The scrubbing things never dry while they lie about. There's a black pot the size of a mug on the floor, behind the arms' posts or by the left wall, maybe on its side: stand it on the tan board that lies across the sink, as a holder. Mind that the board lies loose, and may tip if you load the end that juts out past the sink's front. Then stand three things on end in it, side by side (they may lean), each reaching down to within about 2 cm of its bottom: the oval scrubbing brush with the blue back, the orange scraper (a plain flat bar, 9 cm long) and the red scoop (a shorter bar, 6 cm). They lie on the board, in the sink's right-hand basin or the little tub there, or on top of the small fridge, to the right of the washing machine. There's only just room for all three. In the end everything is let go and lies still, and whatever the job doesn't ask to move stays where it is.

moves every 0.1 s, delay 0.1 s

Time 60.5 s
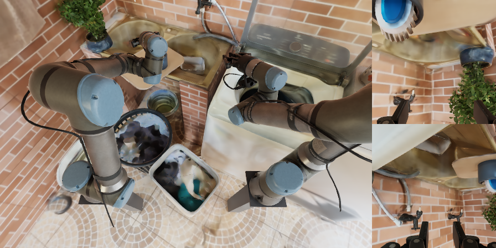C561 R544665439458539582411498455032 L430656473460549577411500454079

L452451492
L456456491
L469469493501500501500
L478478495
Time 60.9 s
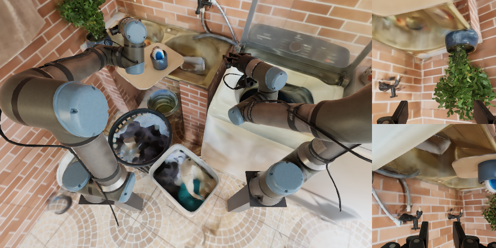C561 R544665439458539582411498455032 L416641470459547578411499453079

L491490498
L496494498
L500499499
hold
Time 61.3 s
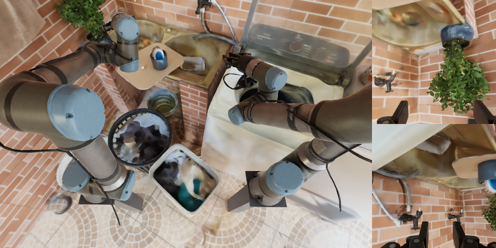C561 R544665439458539582411498455032 L414640470458547578412499453079

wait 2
R515501496499499493500
R531502491498497487500
R552503482497495480500
R560505476496493477500
R568507469495492474500
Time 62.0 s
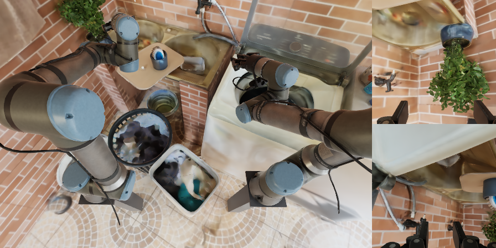C561 R563666432465553577416519448032 L414640470458547578412499453079

R571508466494491474500
R572508463494491475506
R571507463493491476506
R570504462493491477508
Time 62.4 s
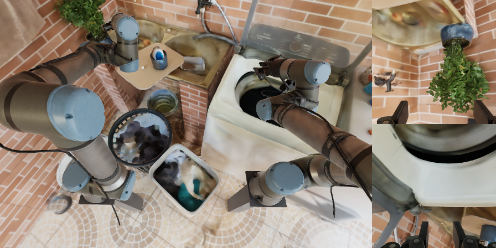C561 R589670418476570568432538437038 L414640470458547578412499453079

R570503461492491478500
R570501459492491479500
R569500458491491480500
R567498456490491481500
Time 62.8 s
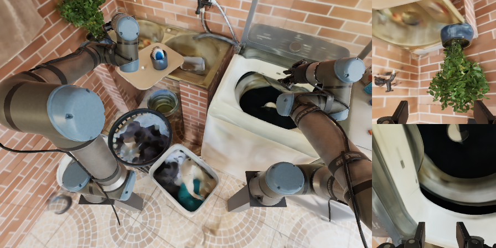C561 R611670405488580558450546427040 L414640470458547578412499453079

R565497454489491481500
R564496452488491482500
R563496450487490483500
R562496448486490485500
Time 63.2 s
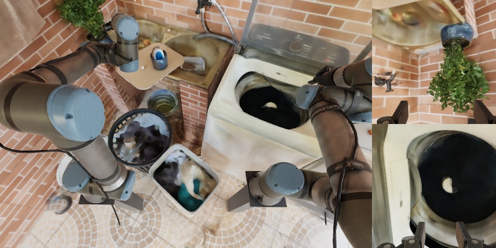C561 R635670387501590544469542415040 L414640470458547578412499453079

R561495447485489486500
R561496447484489487500
R561497447483488488500
R560500447483488490500
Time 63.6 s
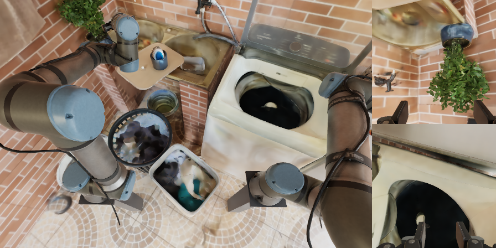C561 R660668364513596524491525404040 L414640470458547578412499453079

R559500447483487492500
R552501451484488495500
R547501454485489497500
R533502466489493498500
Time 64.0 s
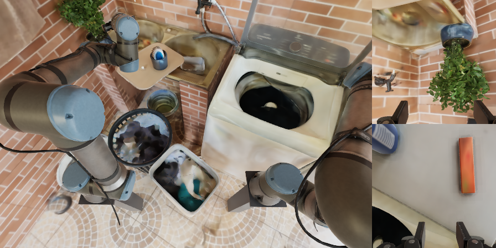C561 R677668348517598508505507400040 L414640470458547578412499453079

R523502476492495499500
R509501490497498500500
R504500496
hold
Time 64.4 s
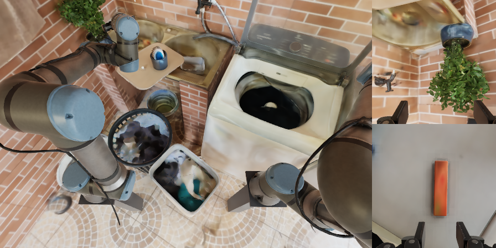C561 R683669342517599502510501400040 L414640470458547578412499453079

hold
hold
R502506500
R505512500500501499500
R506520499
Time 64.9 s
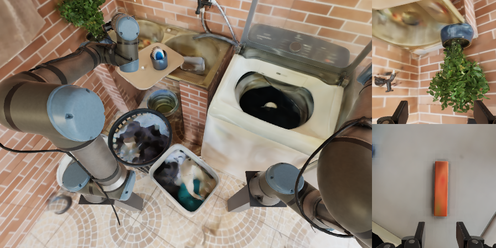C561 R683671342517598503509501400040 L414640470458547578412499453079

R507523499499502500500
R506524499
R505522500
R503517499500501500500
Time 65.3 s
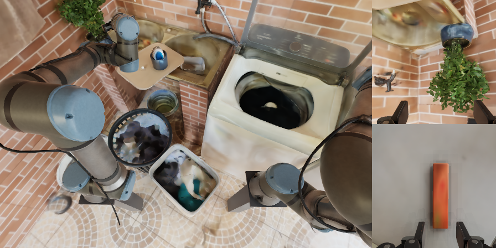C561 R686679342518598502508500400040 L414640470459547578411499453079

R502513500
R501508499
R501506500
R500503499500500500460
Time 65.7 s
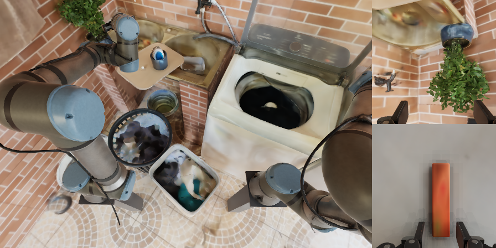C561 R686682342518598502507501400040 L414640470459547578411499453079

R500502500500500500460
R500501499500500500461
R500500500500500500475
R500500500500500500479
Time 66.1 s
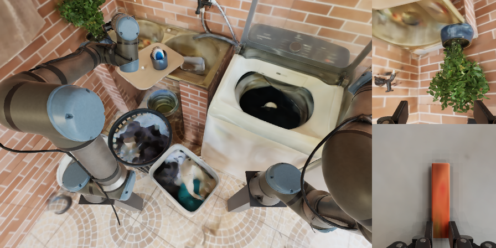C561 R687682342518598502507501400022 L414640470459547578412499453079

R500500500500500501479
R500500500500500501479
hold
hold
hold
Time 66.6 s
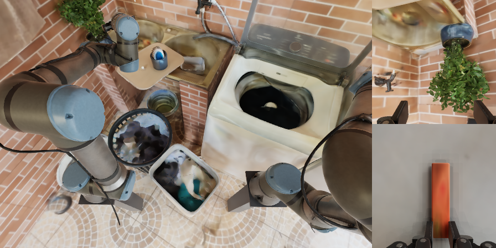C561 R687682342517598502507501400021 L414640470459547578411499453079

R499493501
R498485502
R493475509502501499490
R488470515504502499490
R474470529508503499490
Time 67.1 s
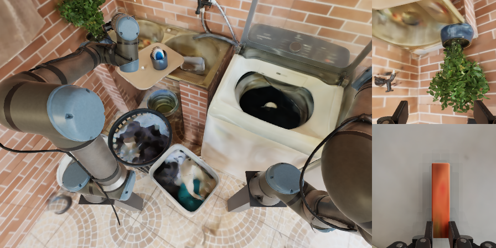C561 R684675344518598504506502400021 L414640470459547578411499453079

R463472538510503500490
R450477546513503502490
R445480548513504503490
R441484549514504504490
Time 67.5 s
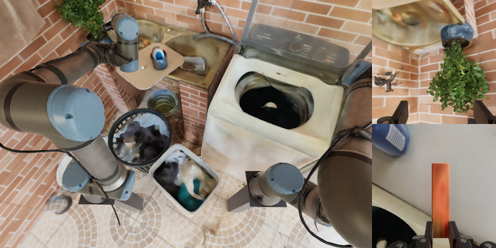C561 R665665363516597519501519402021 L414640470459547578411499453079

R440486549514504505490
R438489547514503507490
R437490547513503508490
R437493547511502509490
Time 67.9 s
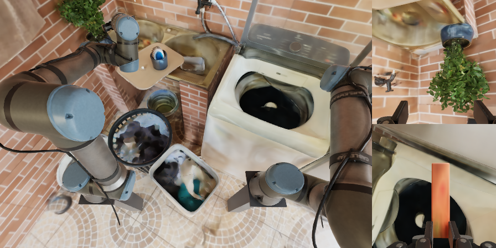C561 R643661381510593535495536407021 L414640470459547578411499453079

R437495547510502509490
R436498547509502510490
R436499546509503510490
R435501545508503510490
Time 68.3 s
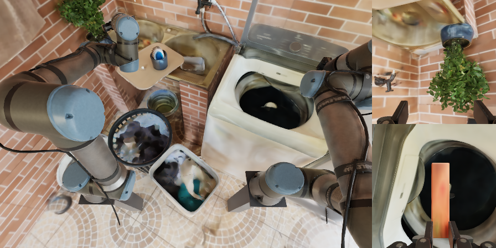C561 R619660398500589546487546412021 L414640470459547578411499453079

R434503544507503510490
R434505543506502511490
R434506542505503511490
R433507540504503511490
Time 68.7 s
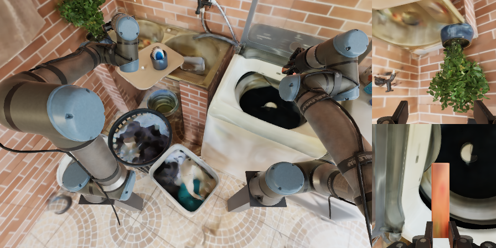C561 R598661413491584553479550416021 L414640470459547578411499453079

R431507539504504511490
R430507537504504511490
R430507536504505511490
R429506534503505512490
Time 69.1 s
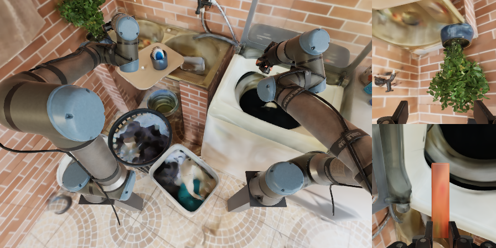C561 R569664429481579559466551421021 L414640470459547578411499453079

R429505534504506513490
R429504533504506513490
R428504534504507513490
R428502534504507514490
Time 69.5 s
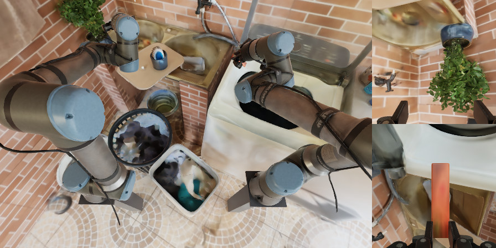C561 R546665440474573564453548426021 L414640470459547578411499453079

R427501533504507515490
R428501532505507516490
R427501533505507516490
R428502533505507517490
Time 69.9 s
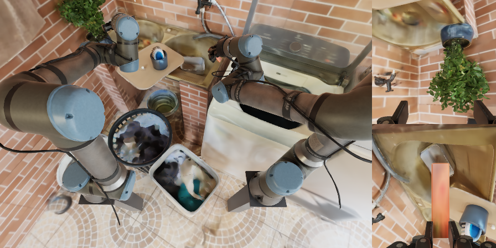C561 R520665452467563571437542434021 L414640470459547578411499453079

R427502532505507518490
R427504531506508520490
R426506530506508521490
R427510527506508523490
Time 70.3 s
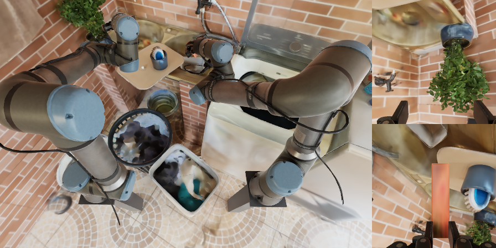C561 R493666464461548579423529444021 L414640470459547578411499453079

R428514524506507524490
R435518518506506523490
R442521513505505522490
R459518507504504517490
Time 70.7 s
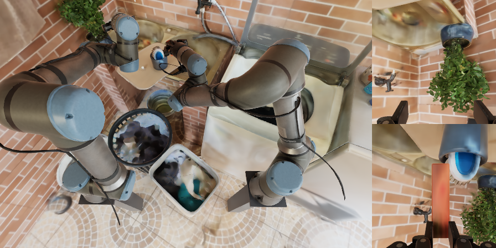C561 R468672472456529585413509452021 L414640470459547578411499453079

R472514504502503512490
R488507502501501505490
R495504501
hold
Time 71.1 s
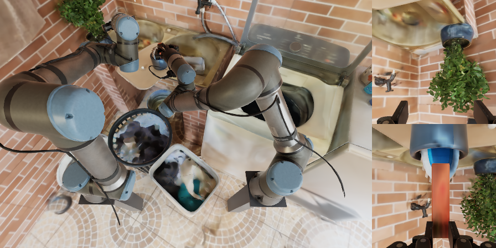C561 R461675473455522587411500454021 L414640470459547578411499453079

hold
hold
R497503506501500501490
R494504512
R491508517502500501490
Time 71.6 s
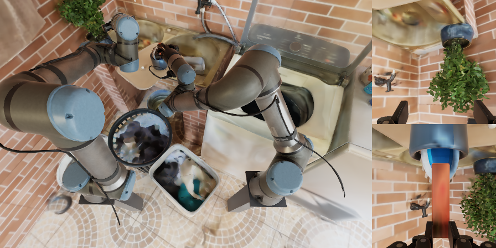C561 R460676475455521587411500454021 L414640470459547578411499453079

R491511518503500501490
R493517514
R495521510
R498525505
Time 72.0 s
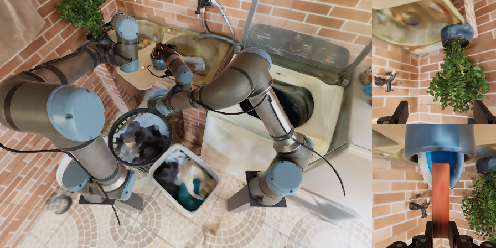C561 R458683480455518587411500454021 L414640470459547578411499453079

R498527503
R499528502
R499528502
R500524501
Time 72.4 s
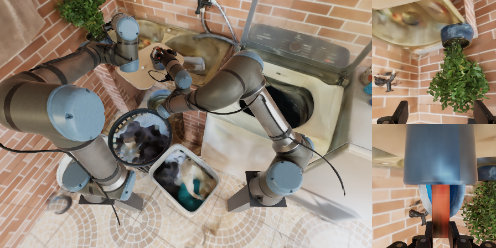C561 R457691481455518587411500454021 L414640470459547578411499453079

R500521501
R500515501
R500512501
R500507500
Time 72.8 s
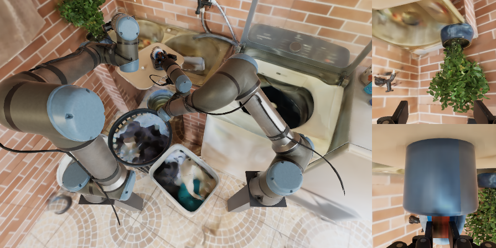C561 R457698481455518587411500454021 L414640470459547578411499453079

R500505500
hold
hold
hold
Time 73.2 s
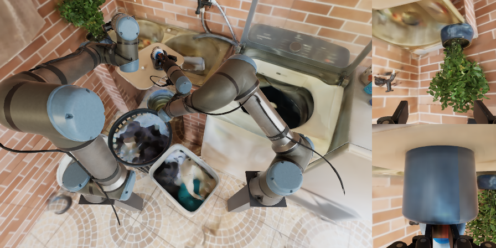C561 R457699481455518587411500454021 L414640470459547578411499453079

hold
R500500500500500500514
R500500500500500500511
R500500500500500500511
R500500500500500500505
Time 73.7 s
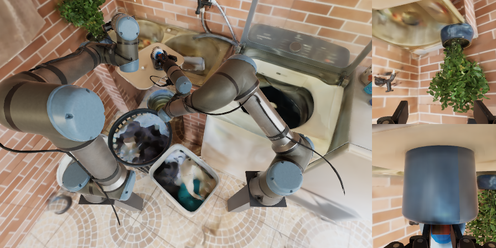C561 R457699481455518587411500454033 L414640470459547578411499453079

R502498496
R504495492
R508490485
R509486481
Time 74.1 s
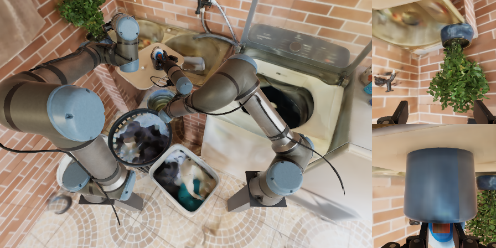C561 R459698478455518587411501454032 L414640470459547578411499453079

R511483478497500499500
R510482479494500497500
R508481483489500494500
R505483487486500493500
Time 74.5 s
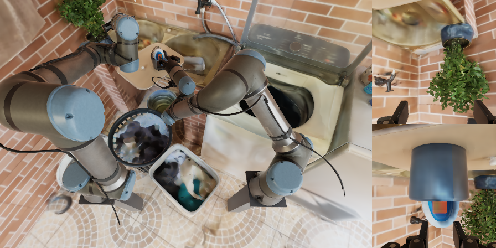C561 R462693471456526586411501454032 L414640470459547578411499453079

R504483491482500491500
R503484493481500490500
R504484494481500490500
R504485494482500491500
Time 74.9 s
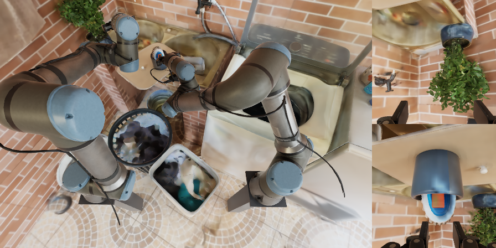C561 R463688468461551576411501454032 L414640470459547578411499453079

R504485494484501492500
R504486494485501492500
R503489496489501495500
R503491497492500497500
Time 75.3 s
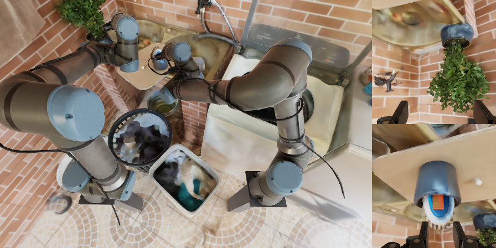C561 R465684466468570564411501454032 L414640470459547578411499453079

R502495499497500499500
R501496499
R500498500
hold
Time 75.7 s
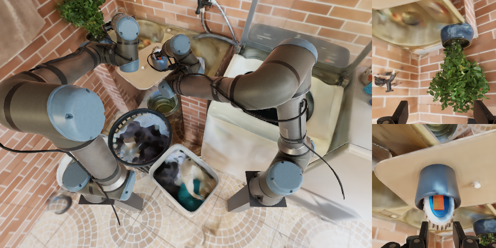C561 R465683466468571563411501454032 L414640470459547578411499453079

hold
hold
hold
hold
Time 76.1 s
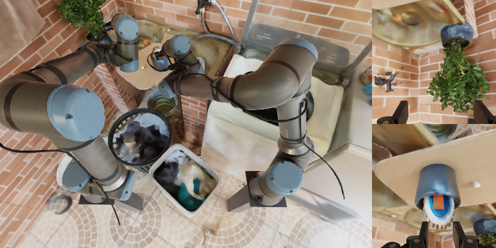C561 R465683466468571563411501454032 L414640470459547578411499453079

hold
hold
hold
hold
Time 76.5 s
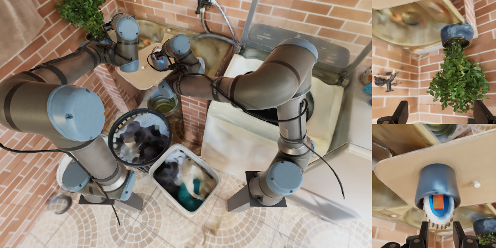C561 R465683466468571563411501454032 L414640470459547578411499453079

hold
hold
hold
hold
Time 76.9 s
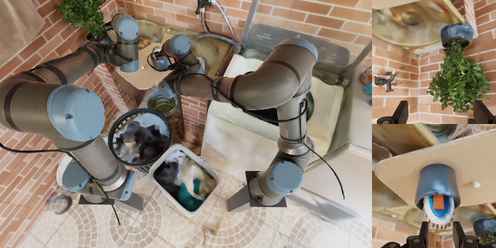C561 R465683466468571563411501454032 L414640470459547578411499453079

done
